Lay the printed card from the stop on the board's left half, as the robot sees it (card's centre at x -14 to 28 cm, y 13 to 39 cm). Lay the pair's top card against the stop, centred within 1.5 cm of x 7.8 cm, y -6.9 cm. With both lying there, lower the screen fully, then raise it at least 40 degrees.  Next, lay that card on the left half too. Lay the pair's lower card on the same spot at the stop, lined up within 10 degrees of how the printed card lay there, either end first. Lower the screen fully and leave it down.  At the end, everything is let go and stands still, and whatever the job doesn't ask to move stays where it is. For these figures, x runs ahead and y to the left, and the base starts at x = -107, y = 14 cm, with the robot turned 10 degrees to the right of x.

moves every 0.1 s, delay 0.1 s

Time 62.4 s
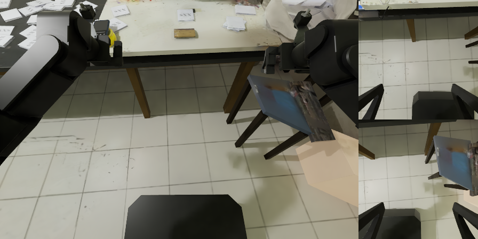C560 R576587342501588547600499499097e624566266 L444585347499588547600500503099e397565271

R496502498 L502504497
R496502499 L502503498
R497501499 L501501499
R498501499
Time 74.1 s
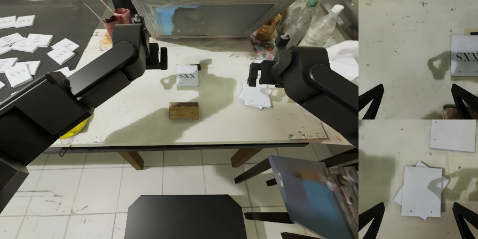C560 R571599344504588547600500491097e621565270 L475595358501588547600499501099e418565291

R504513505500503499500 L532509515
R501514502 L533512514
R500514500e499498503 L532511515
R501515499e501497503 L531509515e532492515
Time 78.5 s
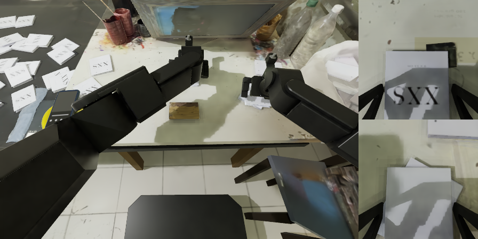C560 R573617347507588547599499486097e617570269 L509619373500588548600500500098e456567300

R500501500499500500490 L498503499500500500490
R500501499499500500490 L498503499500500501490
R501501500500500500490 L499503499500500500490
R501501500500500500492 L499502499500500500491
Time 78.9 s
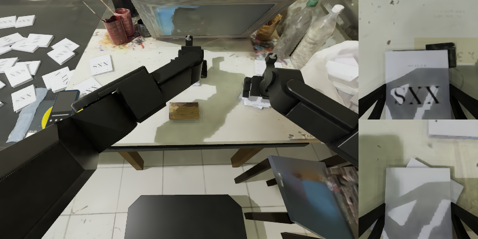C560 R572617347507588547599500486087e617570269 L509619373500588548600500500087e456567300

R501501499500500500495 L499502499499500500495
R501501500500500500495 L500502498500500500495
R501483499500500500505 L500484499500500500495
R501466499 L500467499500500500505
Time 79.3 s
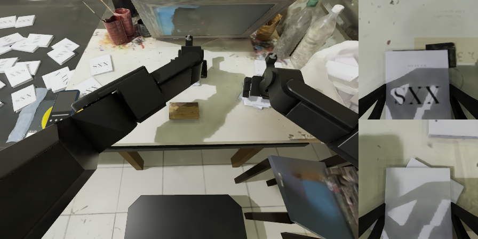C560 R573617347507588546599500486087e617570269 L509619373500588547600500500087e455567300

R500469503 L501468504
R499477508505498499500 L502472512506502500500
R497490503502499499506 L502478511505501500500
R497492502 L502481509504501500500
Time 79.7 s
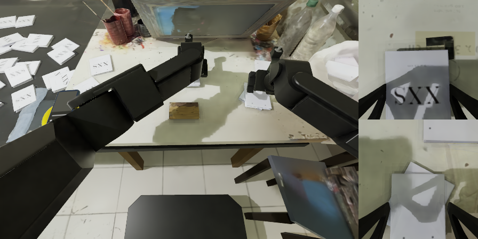C560 R573612347507589544599500484082e618567270 L509616370500590543600499500087e454566301

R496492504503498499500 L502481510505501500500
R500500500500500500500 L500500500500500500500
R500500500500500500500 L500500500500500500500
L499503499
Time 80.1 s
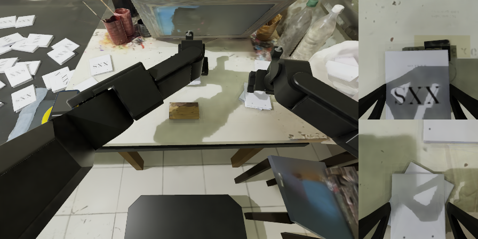C560 R573611347507589545599500484080e618567270 L509614371501589545600499500087e454566301

hold
R499506498501501500521
R498510496502501499521
R498510494500501499514
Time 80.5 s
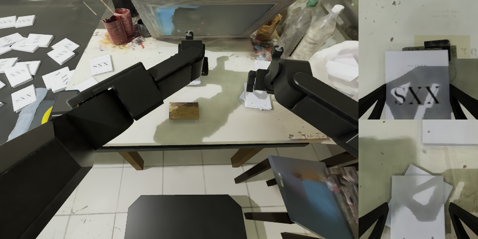C560 R574611347508588547599499483091e618567270 L509614371501589545600500500087e454566301

R496513494
R495511497
R496513497
R498511496
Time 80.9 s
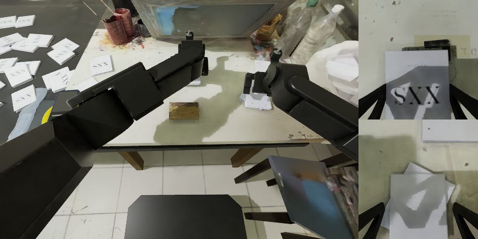C560 R573613347509588548599499483097e618569270 L509614371501589545600500500087e454566301

R499512497
R500513497
R500513496
R500512496
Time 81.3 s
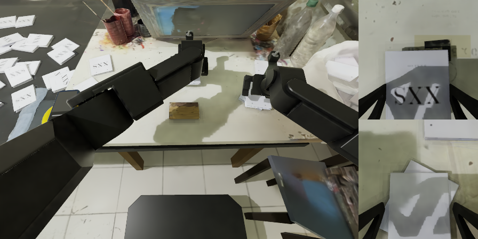C560 R573615346509587548599499484097e617570269 L509614371500589545600500500087e454566301

R500509498
R499508498
R499507497
R499506497
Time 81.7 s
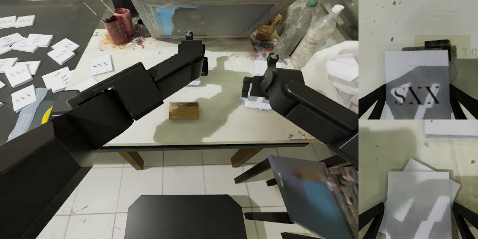C560 R573616346509587548599499484097e617570269 L509614371500589545600500500087e454566301

R499506497
R499506497
R500505498
R500502499
R501502500
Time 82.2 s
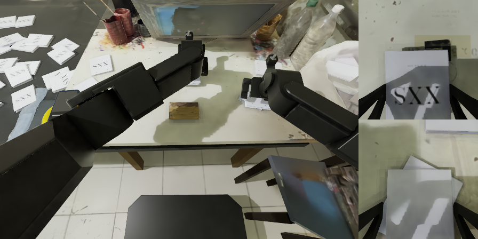C560 R572617346509588547599499483097e617571269 L509614371500589545600500500087e454566301

hold
R501502499
R501502499
hold
R500502499
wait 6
R501500500500500500495
R501500500500500500495
R501500500500500500495
R501500500500500500490
R501500500500500500495
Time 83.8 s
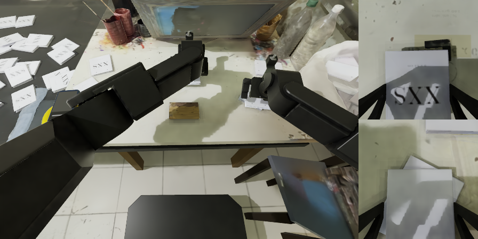C560 R572618346509588547599499484095e616571269 L509614371500590545600500500087e454566301

R500500500500500500490
R500500499500500500491
R499500500500500500495
R499500500500499500495
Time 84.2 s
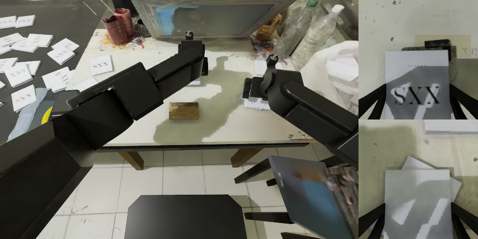C560 R573617346509588547599499483087e616571269 L509614371500590545600500500087e454566301

R499500500500499500495
R499500500500500500505
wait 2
R500494500 L500498500
R500489500 L500496500
R498489501 L500496501
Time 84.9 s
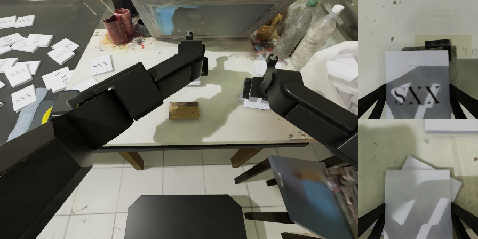C560 R573617346509588547599499483087e616571269 L509614371500590545600500500087e454566301

R499487502 L501493502
R500484503 L502492502
R500482505 L502491502
R500483507504499500500 L502491503
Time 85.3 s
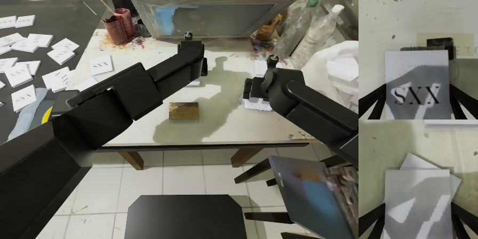C560 R572617344508590543598499483087e617570269 L508615370500590543600500500087e454566301

R500482508504499500500 L502490503
R501481507503500500500 L502490503
R501479508504500499500 L503489503
R500478508505499499500 L502489504
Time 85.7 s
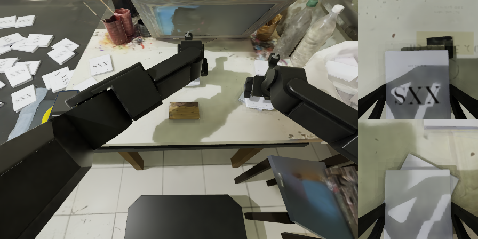C560 R572615344508590543598499483087e617569269 L508614370500590543600500500087e453566301

R499483507504499500500 L502489505
R500486506504499500500 L502490505
R500487507503500500500 L502490505
R501487507503500500500 L502490505
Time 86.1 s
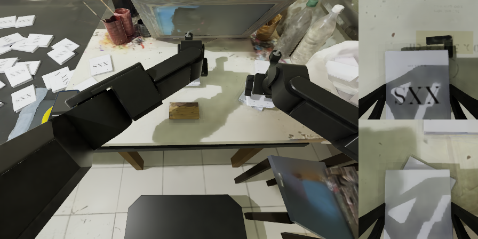C560 R572613344508590544599499483087e618568270 L509614369500590543600500500087e453566301

R501487507504500499500 L502490505
R501488507504500499500 L502490505
R500491505 L501492504
R500496502 L500497502
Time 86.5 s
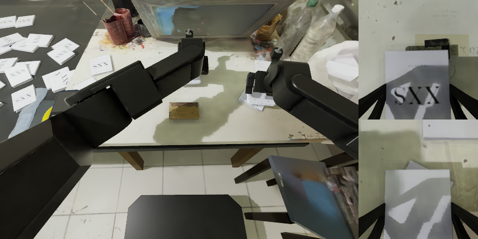C560 R572611345509589545599499483087e618567270 L509612370501590544600499500087e453565302

R500498501
hold
hold
hold
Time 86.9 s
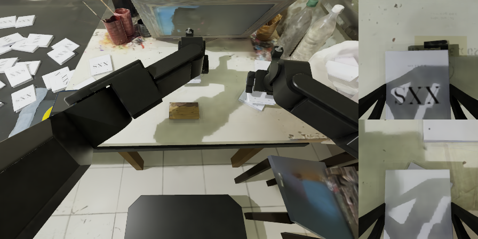C560 R572610345509588546599499483087e618567271 L509612371501590544600499500087e453565302

hold
R486500506500499500500 L487501501
R472500512500498500500 L474500503
R462501515500497501500 L465501504
R459505515499497501500 L466503502
R465507514498498500500 L471502500
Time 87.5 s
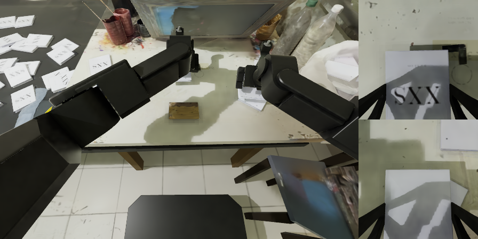C560 R562608350507587548599499487087e612568277 L499611373499589546600502500087e445564301

R467505515498498500500 L472503499
R466504515 L471505498499500498500
R465505515499499500500 L469507498
R464505514499498500500 L470508497
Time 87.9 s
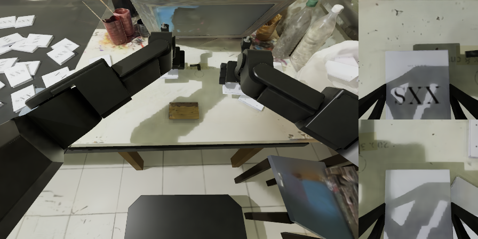C560 R549608355505588548599499490087e602568285 L486609375499588547600501499087e435563299

R465505514499498500500e471496521 L470508497499499499500
R466505515499498500500e470494521 L470507497e479508487
R466504515 L471509496
R465505514498498500500 L469509497
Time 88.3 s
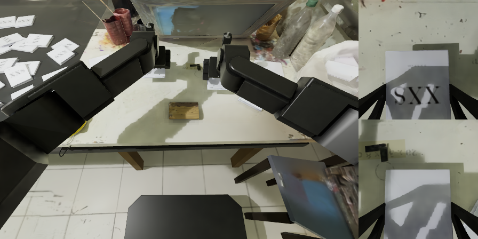C560 R536608361504587549600499493087e591567293 L474609376499588547600501499087e426563296

R463506513498498500500 L468507498
R466505514498499500500 L469507498
R465506514498498500500 L470509498
R466506513 L472510497
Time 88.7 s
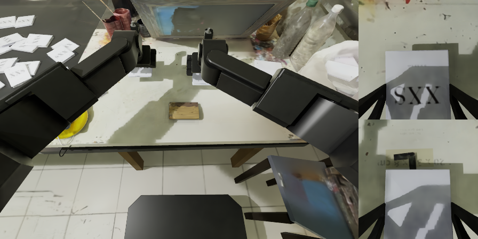C560 R522608366502587549600500497087e578566298 L461609377499588548600501499087e418563293

R469506511498499500500 L473511497499499499500
R479506507 L481511497
R486509505 L483514495498499499500
R487512505498500500500 L485515496497499499500
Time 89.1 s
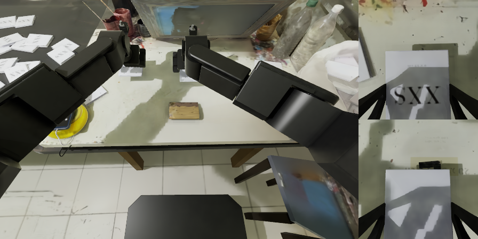C560 R512608370501587549600499499087e568565301 L453609378500587549600501498087e412562290

R486512504 L480516496497498499500
R486508503 L482516497497498499500
R493509502 L488517495497498499500
R497510501 L494519495497498499500e502511494
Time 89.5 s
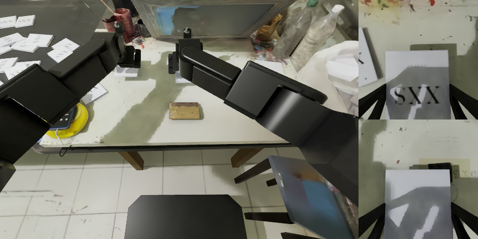C560 R508612372501587549600498501087e563565302 L449610378500587549600501498087e410562288

R499512499 L496519494497498499500e503512495
R497513497497501501500 L496520495497498499500
R496514496497500502500 L501519495
R496515496497501502500 L501518495
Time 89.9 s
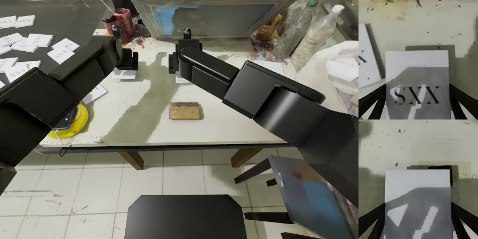C560 R508613374501587550600498501087e563565302 L446613378499587549600502499087e410563287

R498514495497501501500 L502516495
R497513493496501501500 L502514495498499499500
R497511493497501501500 L503511495
R496511494497501501500 L503512494497499499500
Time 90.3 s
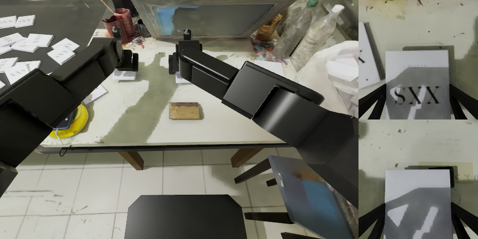C560 R508614374501587550600498501087e562565302 L446614378499587549600502499087e410564287

R496511494497500501500 L503511495497499499500
R496511494497500501500 L503511495
R498508495 L502509496
R499504498 L499506497
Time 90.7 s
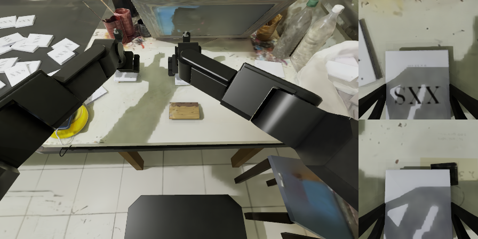C560 R507616373501588548600498500087e562566301 L447616377499588548600501499087e411564287

L499502500
hold
hold
hold
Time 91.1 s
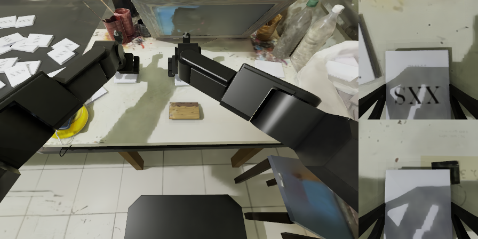C560 R507616373501588548600499500087e561566301 L446617377499588547600501500087e411565287

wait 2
R502501500
R505500499
R506501499 L500501500
R506501500 L500502500
R507503501 L500504500
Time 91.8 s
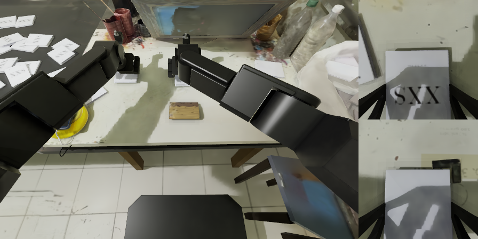C560 R507617372501588547600499500087e561567301 L446617377499588547600501500087e411565287

R507504501 L500505500
R506504501 L500506499
R505504501 L500507499
R505502501500501500514 L501506498500500499514
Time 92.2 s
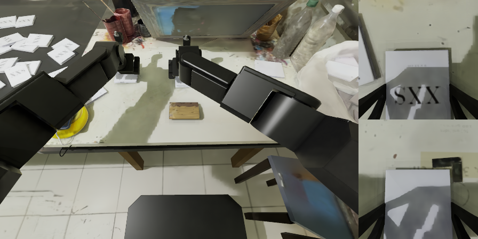C560 R507618372500588547600499501087e562568300 L446618377499588547600501500087e412565287

R504501501500501500514 L500506497500500499513
R504501502500501500511 L500504497499501500509
R504501501 L500503498
R505501501 L500502499
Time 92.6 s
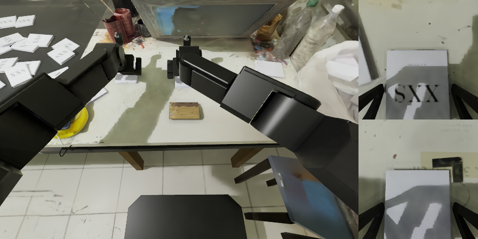C560 R507618372500588547600500501097e562568300 L446618377499588547600501500099e412565287

R504501501
R505493497 L500486498501501501500
R507486493 L500471497501502502500
R507483494 L503462500503504502500
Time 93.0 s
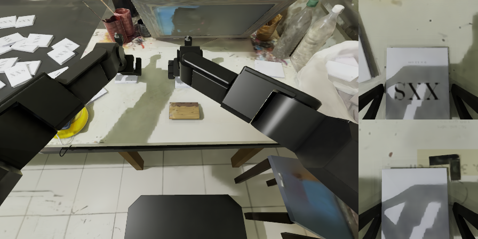C560 R509618371501589545600500498097e563568300 L447618376500589545600500500099e411565287

R504480490503498499500 L503460498506509507500
R505477485503498499500 L506458493508513511500
R509478480503497500500 L509460487507516512500
R512481477503497500500 L510461487507516512500
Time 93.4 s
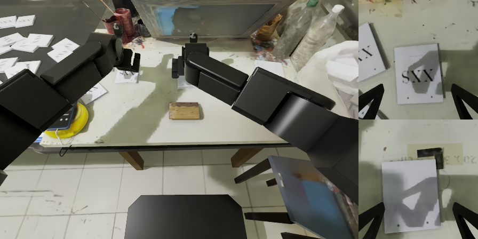C560 R513612366502589545600500497097e569567300 L447607372496588548599510490099e406561286

R515486475503499499500 L510459488508516512500
R514490472502500499500 L511460487508516512500
R515492473503500500500 L510461487507516512500
R517492475504501500500 L511461488507516512500
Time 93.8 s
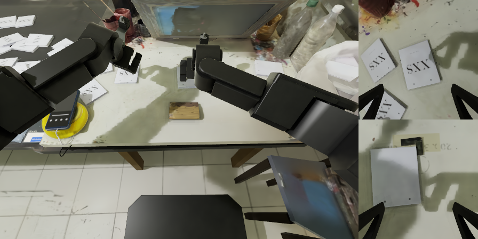C560 R521607357504588547600499494097e579567298 L450596366492583555592528471099e400555284

R521495474503503499500e524493496 L510459490508516512495
R521495475503503499500e523491497 L511460489507516512495
R521493477503502499500 L510461490507515513490
R522490481505502499500 L511461491507515512490
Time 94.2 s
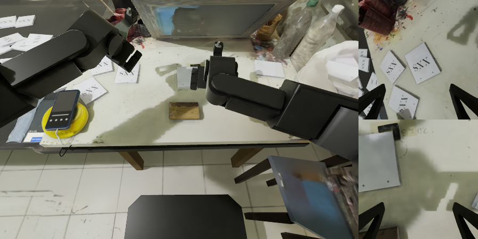C560 R529608348507587548599499487097e587566295 L453585362490579561580542458094e397548284

R521493479504502499500 L512461492507515512490
R522494477503503499500 L511461494508515512490
R522494477503503499500 L512462495507515512493e495467506
R523494478504503499500 L511462494507515512500e496464506
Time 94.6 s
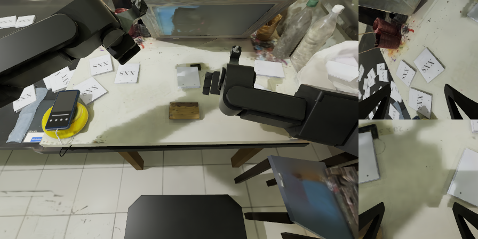C560 R539605341512585552598499479097e595564293 L458573359491573567562557446078e395541286

R523504478503504499500 L511460494507515513500
R513510481499503501500 L507475495505509507500
R505499492 L503488497503503502500
R498485501 L499495498e499485500
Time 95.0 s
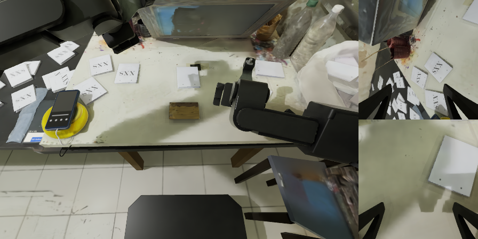C560 R548608332517583553597497474097e602568285 L462562358493567574543569442075e394530288

R509491495503502500500 L504483496503506506500e499474501
R509491495503502500500e506495489 L503481495502507507500
R506488492 L502474500504503502500e498474500
R511489492502502500500 L504472499505506505500e499471501
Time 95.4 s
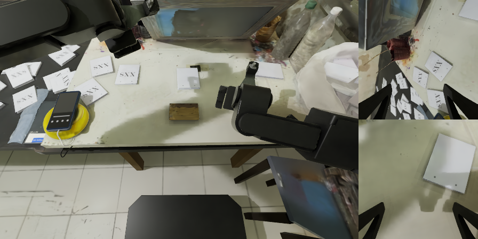C560 R551613332517583554596498472097e604574284 L464567358493567574538571440075e395531290

R509487494502502500500e506492488 L503479496503507507500e499473501
R506487492e506489493 L502476499504504503500e498476500
R510487492503502500500e507493487 L503470498504506506500e499472500
R509486494503502500500 L503474497503506506500e499473500
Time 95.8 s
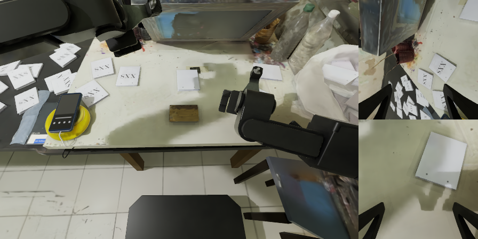C559 R552611327520581554595498469097e604574277 L464563356495565576528574439075e393525289

R506489492 L502475500504503502500
R510489491502502500500 L507478508504507505500
R509485494503502500500 L506481507503506505500
R514497486501503501500 L506474516505505506500e508473507
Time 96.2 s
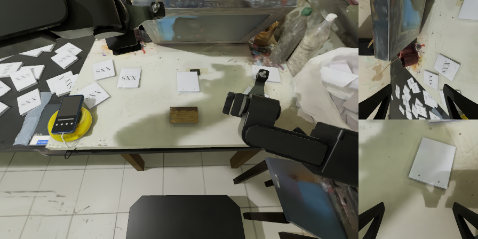C560 R555612326521580556594498467097e605576275 L465562356497563577520576438075e394524289

R507491492 L505483511502504505500e506479506
R506492494 L504481510503502503500
R502490499 L501489505
R505491496501501500500 L503490511502503503500
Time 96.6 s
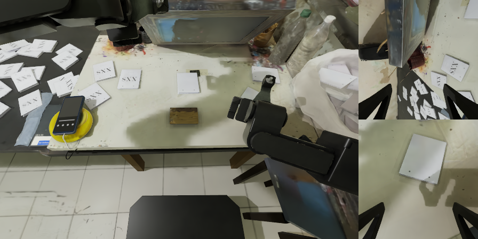C560 R559614322523580556594498465097e608578269 L466559359497561579513579440075e396519291

R507493494501502500500 L506488517503504504500
R509495492 L506483519503503504500e510482508
R506491497 L502483512503502503500
R505491498503501500500 L500485511503501502500
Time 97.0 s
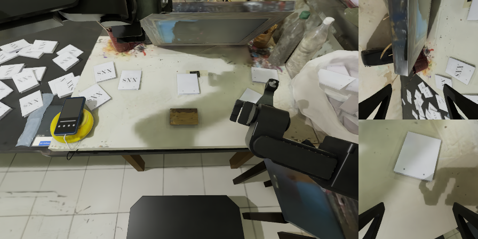C560 R561615319524580555593498463097e609580266 L469558364499560580507580441075e398518293

R503493498e500511483 L502493509502502502500
R502497495e498516476 L502492511502502503500
R501498494 L503489510503502503500
R497495497501501502500 L502488510503501502500
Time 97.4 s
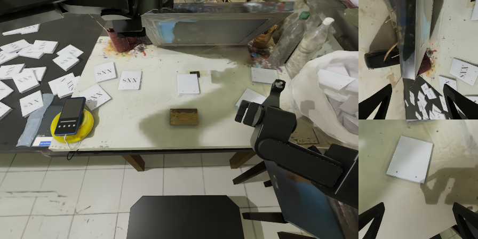C560 R565615318526579556592497461097e610583259 L470557366500559581504580441075e400517294

R499493499e489521474 L502490510503501503500
R499494498e487526468 L502490509502501503500
R497500494501503504500 L501490507502501502500
R497495500 L500491505
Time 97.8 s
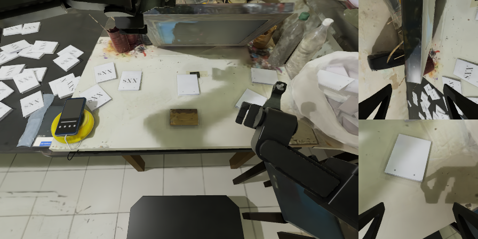C560 R567614319526579555592497460097e609589253 L473557370500559581501581441075e403515297

R499492504 L499493503
R497492503 L499493502
R497493503 L500493502
R498494502 L500493502
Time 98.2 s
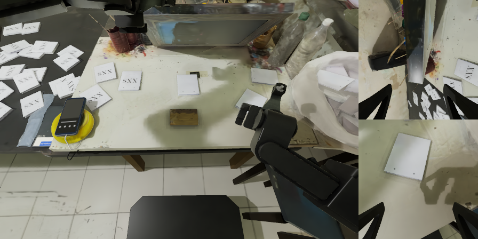C560 R567615318526579555592497460097e608590251 L473556371500558581501581442075e403515297

R498496502 L500494502
R498497502 L500496501
R499498502
R499498501
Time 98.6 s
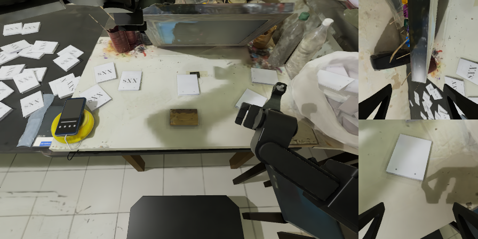C560 R566614318526579556592498460097e608590251 L472555371500557582500582443075e403514297

R500498501
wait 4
L500510511500500500495
L500520522500500500495
L498528524
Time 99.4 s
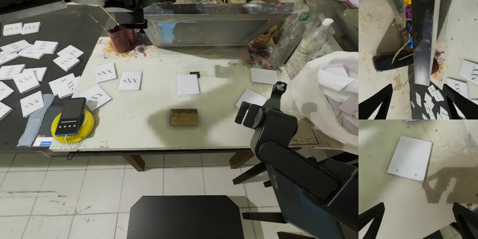C560 R566614318526578556592498460097e608590252 L473555374501555583499583445072e404514297

L496537506496498500490
L495544488494498500495
L498537484494500500490
L501532476493501500492
